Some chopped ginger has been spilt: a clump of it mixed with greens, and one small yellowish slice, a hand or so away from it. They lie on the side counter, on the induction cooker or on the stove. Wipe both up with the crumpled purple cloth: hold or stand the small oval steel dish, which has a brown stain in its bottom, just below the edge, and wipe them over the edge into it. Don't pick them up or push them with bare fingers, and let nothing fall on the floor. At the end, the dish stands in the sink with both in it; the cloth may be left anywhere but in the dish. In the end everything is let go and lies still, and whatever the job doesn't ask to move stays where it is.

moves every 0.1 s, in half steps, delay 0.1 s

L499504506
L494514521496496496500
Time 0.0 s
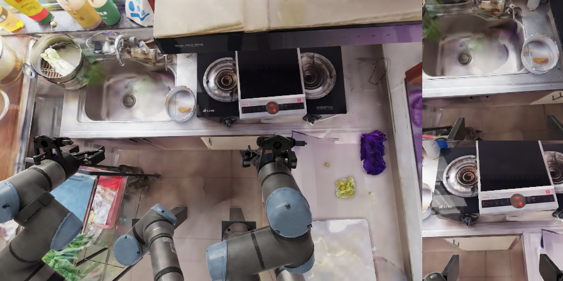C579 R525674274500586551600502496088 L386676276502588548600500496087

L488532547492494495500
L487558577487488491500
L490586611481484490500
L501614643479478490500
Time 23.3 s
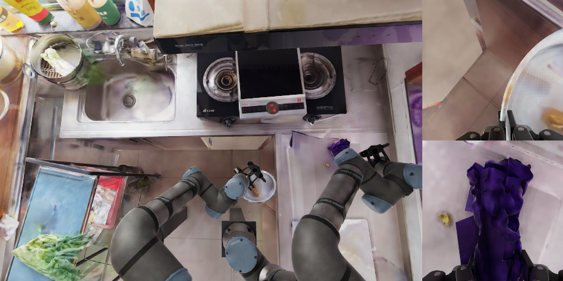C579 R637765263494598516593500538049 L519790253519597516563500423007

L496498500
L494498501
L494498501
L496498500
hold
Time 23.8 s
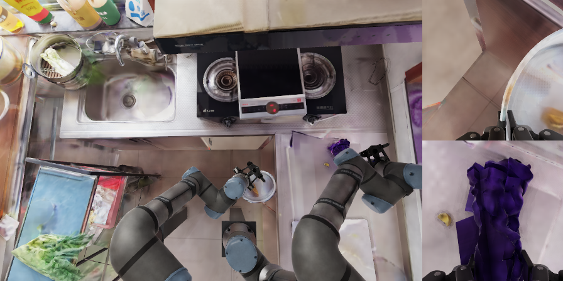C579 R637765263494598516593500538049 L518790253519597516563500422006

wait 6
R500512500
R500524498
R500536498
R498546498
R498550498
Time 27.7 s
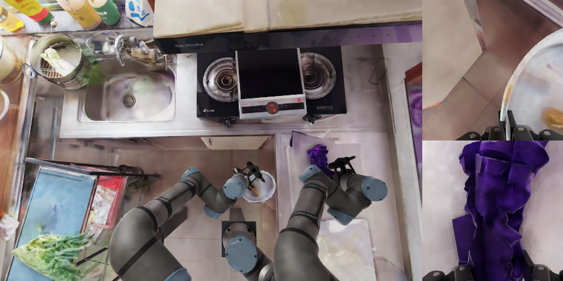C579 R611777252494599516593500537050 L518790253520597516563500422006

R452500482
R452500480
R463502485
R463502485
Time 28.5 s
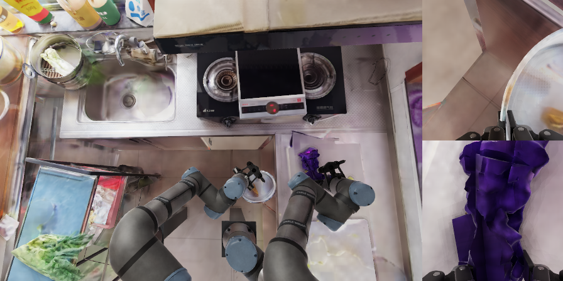C579 R601777248494599516593500537050 L518790253520597516563500422006

R452500480
R452500480
R454500482
R463500485
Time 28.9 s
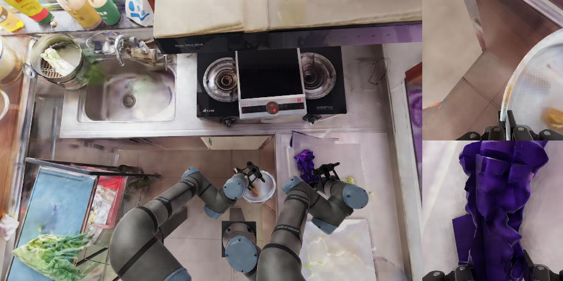C579 R595777246494599516593500537050 L518790253520597516563500422006

R465500485
R467500487
R467500487
R469502487
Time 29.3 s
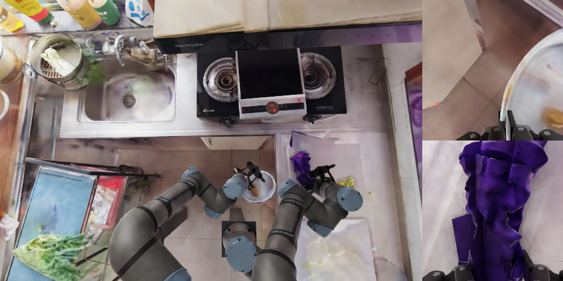C579 R591776244494599516593500537050 L518790253520597516563500422006

R469502489
R471502489
R473500490
R477500490
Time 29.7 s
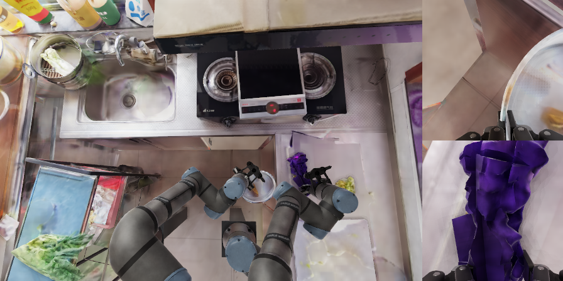C579 R587777243494599516593500537050 L518790253520597516563500422006

R479500492
R481500492
R483500493
R483500493
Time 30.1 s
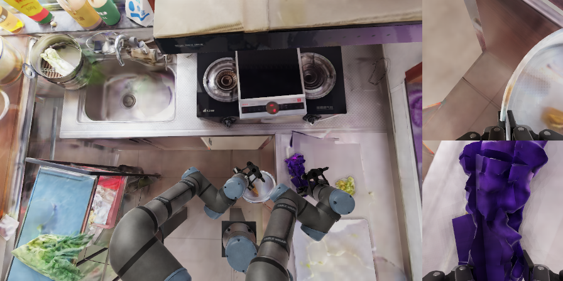C579 R585777242494599516593500537050 L518790253520597516563500422006

R486500495
R488500495
R488500495
R490500497
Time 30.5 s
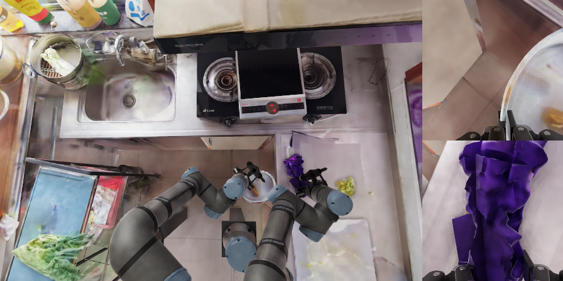C579 R583777241494599516593500537050 L518790253520597516563500422006

R490500497
R492500497
R492500497
R492500497
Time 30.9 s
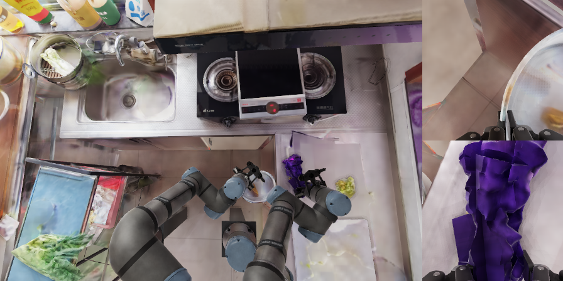C579 R582776241494599516593500537050 L518790253520597516563500422006

R492500497
R492500497
R492500497
R492500497
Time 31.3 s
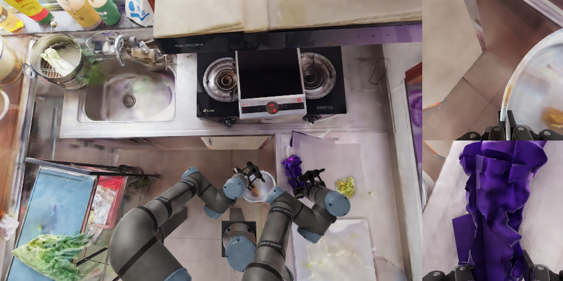C579 R581776240494599516593500537050 L518790253520597516563500422006

R490502497
R492502497
R494502499
R496500498
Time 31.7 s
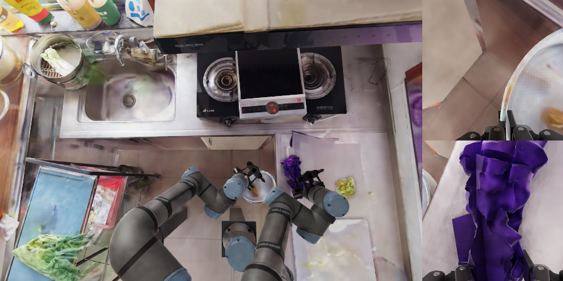C579 R580777240494599516593500537050 L518790253520597516563500422006

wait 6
R490500495
R479500492
R469500487
R460500483
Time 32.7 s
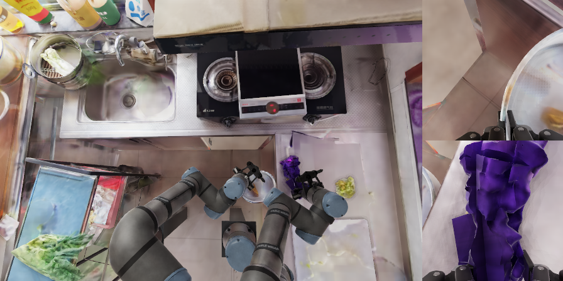C579 R579776239494599516593500537050 L518790253520597516563500422006

R458500482
R456500482
R456500482
R454500482
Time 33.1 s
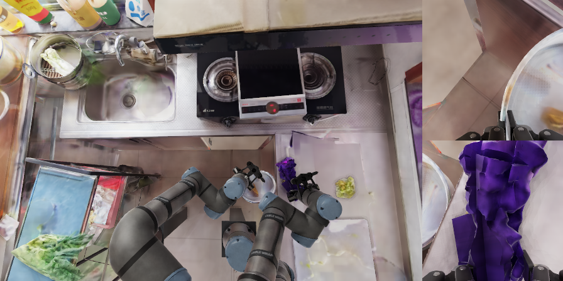C579 R574776237494599516593500537050 L518790253520597516563500422006

R465500485
R463500485
R463500485
R461500485
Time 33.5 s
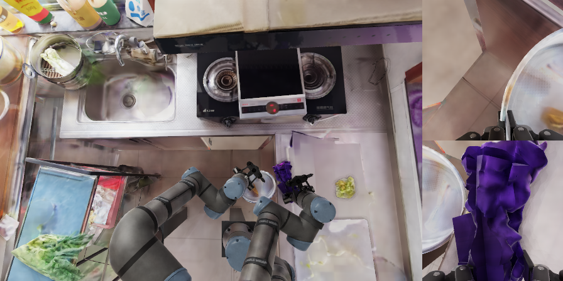C579 R569776235494599516593500537050 L518790253520597516563500422006

R458500484
R456500482
R454500482
R454500480
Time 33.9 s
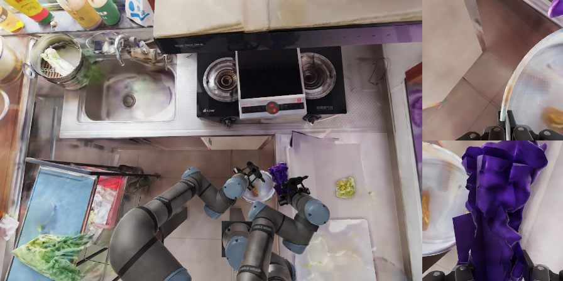C579 R564776233494599516593500537050 L518790253520597516563500422006

R454500482500498500490
R463500485
R475452490
R485402493
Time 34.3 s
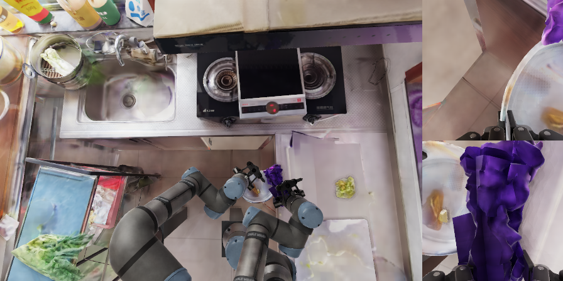C579 R559776231494599516593500537050 L518790253520597516563500422006

R494406497
R498422500
R498450500
R500474500
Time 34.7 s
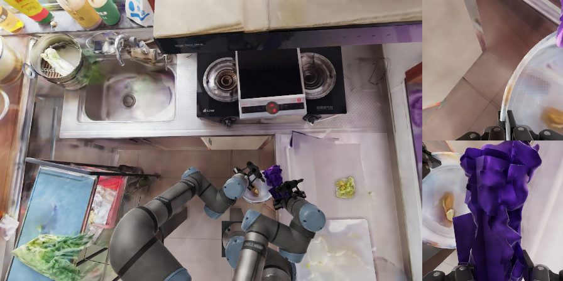C579 R557767230494599515593500538050 L518790253520597516563500422006

R500486502
R500494502
hold
hold
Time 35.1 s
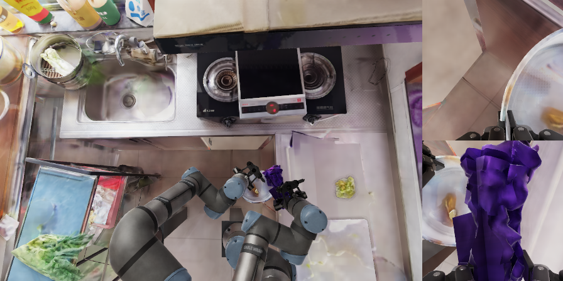C579 R557764230494599516593500538050 L518790253520597516563500422006

R500504502
R500504500
R500504500
R500504498
hold
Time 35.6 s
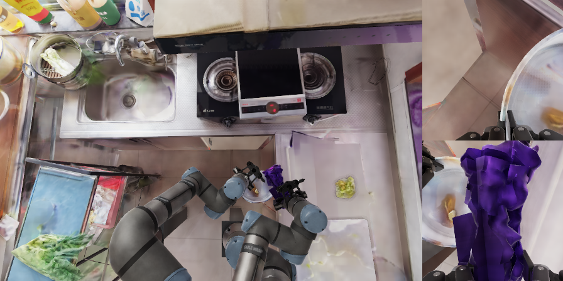C579 R557764231494599516593500538050 L518790253520597516563500422006

hold
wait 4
R508494505
R536480519500506500490
R580460537500512500490
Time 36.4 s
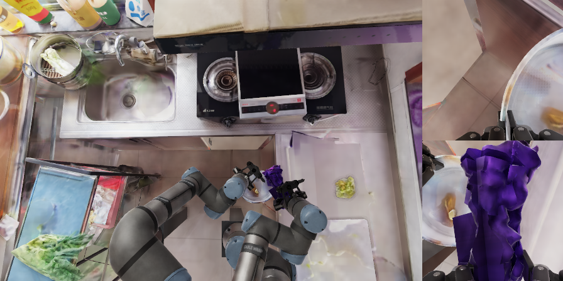C579 R558764230494599516593500538050 L518790253520597516563500422006

R637442554500520500490
R700430563500528500490
R764430557500534500490
R722448541500528500490
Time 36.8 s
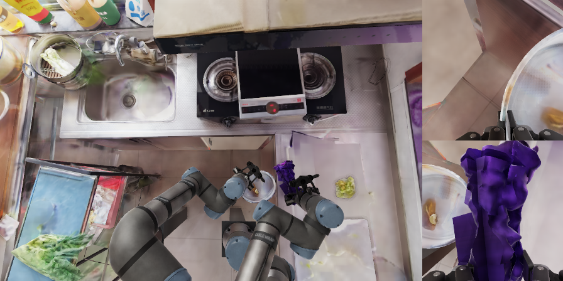C579 R572758236495599516595500531050 L518790253520597516563500422006

R763462517500530500490
R794480486500532500490
R739490481500526500490
R769506450500528500490
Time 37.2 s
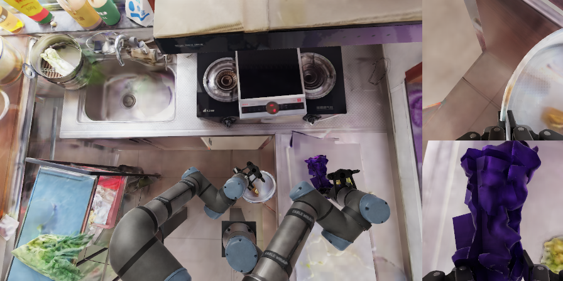C579 R603752240497599516598500518050 L518790253520597516563500422006

R697510454502520500490
R719522428502522500490
R725532406502524500490
R718538394500522500490
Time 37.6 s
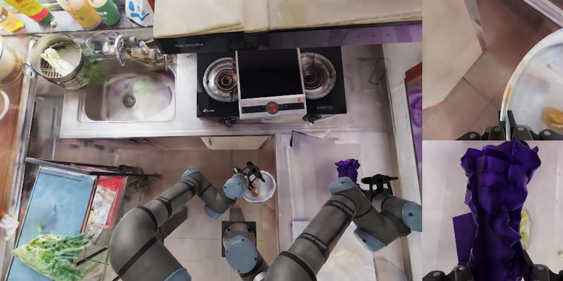C579 R630753234499599517600500508050 L518790253520597516563500422006

R680536404500520500490
R624528429500514500490
R574518455500508500490
R538512477
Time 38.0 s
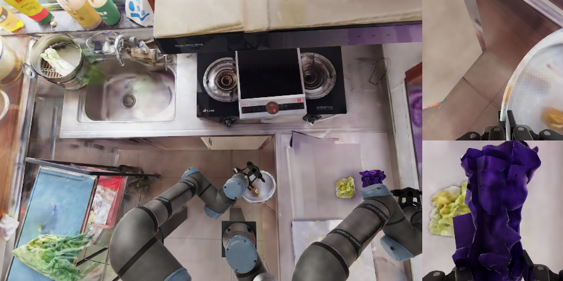C579 R653757223500599517600500500050 L518790253520597516563500422006

R519506488
R510504495
R504502498
hold
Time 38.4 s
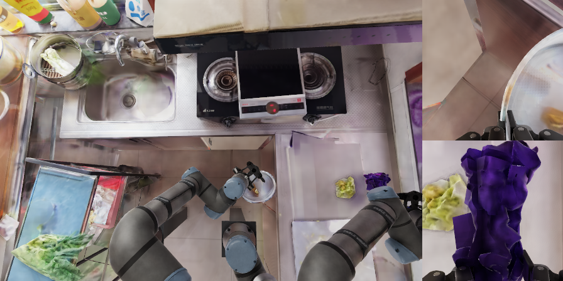C579 R656758220500599517600500499050 L518790253520597516563500422006

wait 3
R500512502
R500524500
R500534500
R498544500
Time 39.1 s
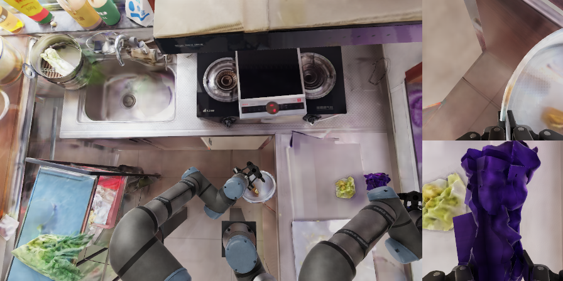C579 R656759220500599517600500499050 L518790253520597516563500422006

R498548498
R498548498
R498548498
R498548498
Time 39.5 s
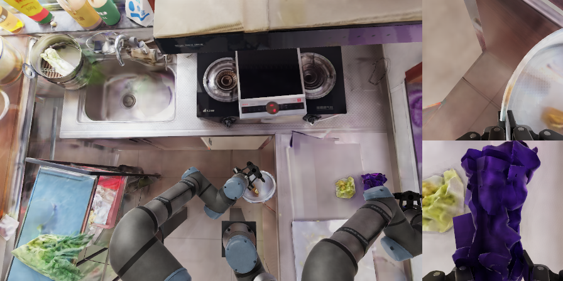C579 R656764220500599517600500499050 L518790253520597516563500422006

R498548498
R500550498
R500550498
R500548498
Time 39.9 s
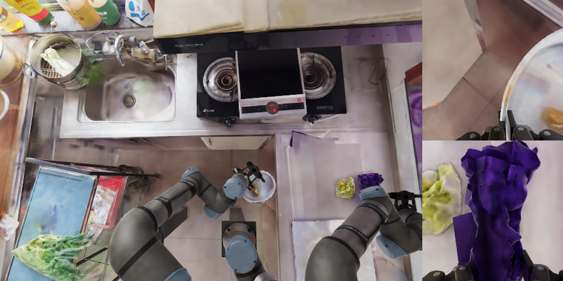C579 R656770220500599517600500499050 L518790253520597516563500422006

R488536497
R474526498
R464514499
R456508500
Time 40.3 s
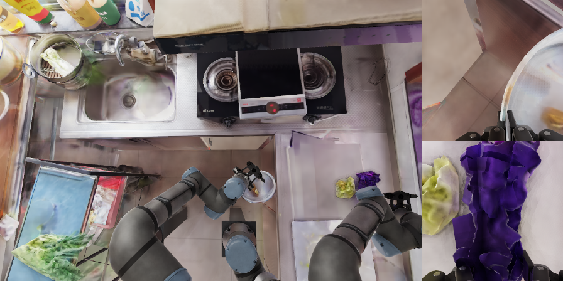C579 R655775220500599517600500499050 L518790253520597516563500422006

R452502500
R450500500
R448500501
R448500501
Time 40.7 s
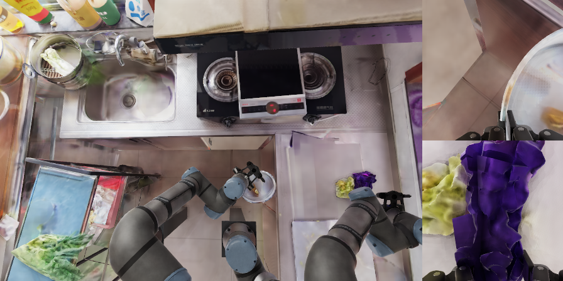C579 R650776220500598517600500499050 L518790253520597516563500422006

R458500500
R458500500
R458498500
R454498500
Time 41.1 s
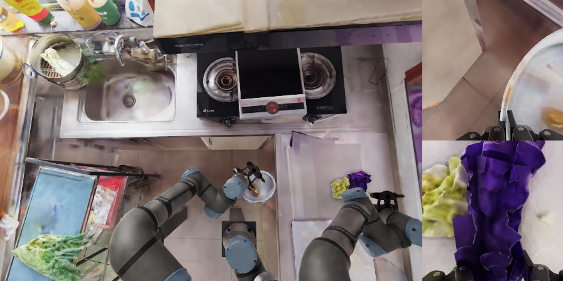C579 R644776220500598517600500499050 L518790253520597516563500422006

R452498500
R450498500
R450500500
R450500500
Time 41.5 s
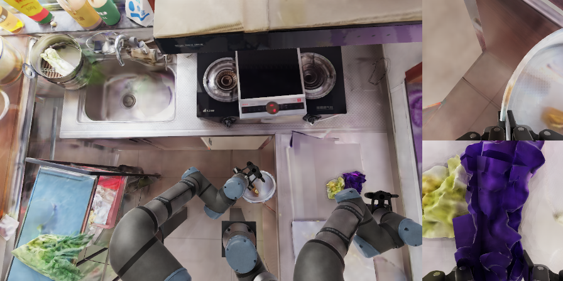C579 R639776220500598517600500499050 L518790253520597516563500422006

R450500500
R458500500
R458498500
R456498500
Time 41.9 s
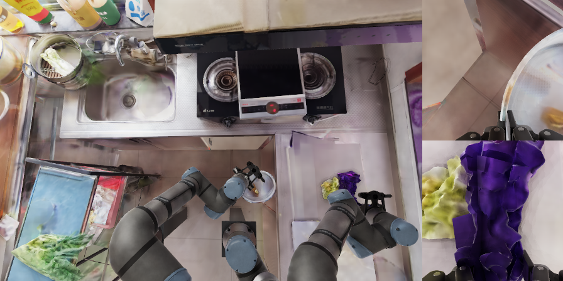C579 R633776220500598517600500499050 L518790253520597516563500422006

R454498500
R452498500
R450498500
R450500500
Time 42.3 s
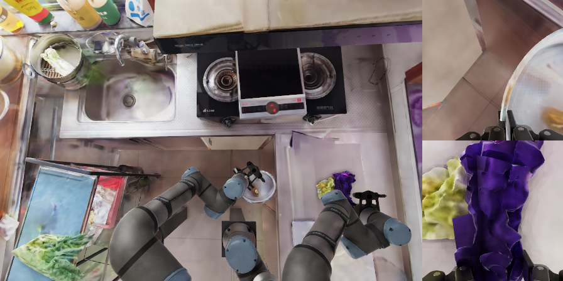C579 R628776220500598517600500499050 L518790253520597516563500422006

R450500500
R450500500
R458498502
R458498502
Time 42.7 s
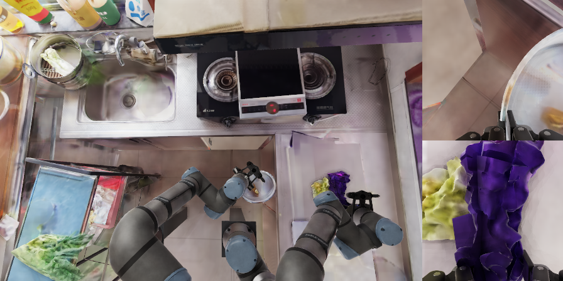C579 R622776220500598517600500499050 L518790253520597516563500422006

R458498500
R454498500
R452500500
R450500500
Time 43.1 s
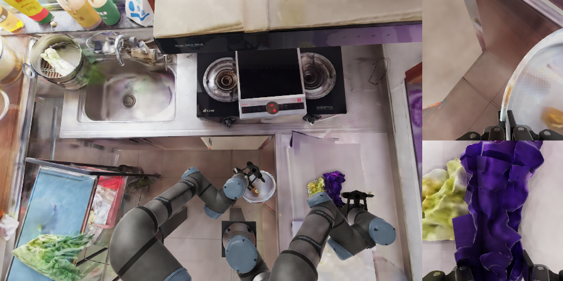C579 R617775220500599517600500499050 L518790253520597516563500422006

R450500500
R450500500
R450498500
R460498500
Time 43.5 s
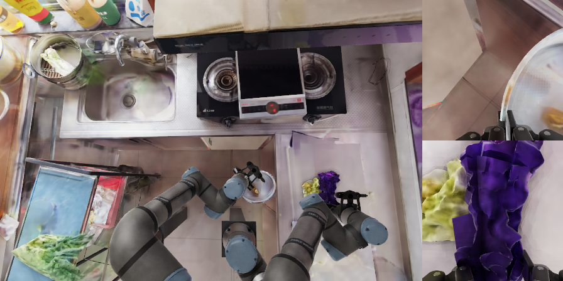C579 R611776220500598517600500499050 L518790253520597516563500422006

R462498499
R464500499
R464500499
R466500501
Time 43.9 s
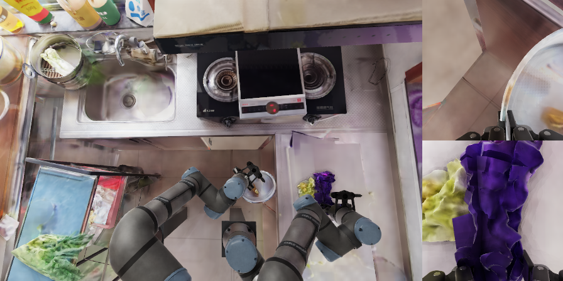C579 R606775220500599517600500499050 L518790253520597516563500422006

R466500501
R470498501
R472498500
R476498500
